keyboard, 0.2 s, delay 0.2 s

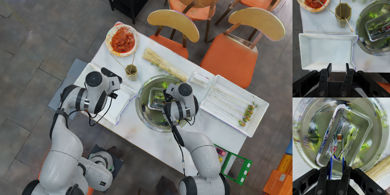R 199 1387 183, 2 100 0, -28 1 96, 41. L -220 1197 191, -1 100 -1, 86 0 -52, 45. Camera 1475, 0 99 14, 100 0 0

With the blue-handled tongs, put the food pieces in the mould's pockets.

R> r1 x1
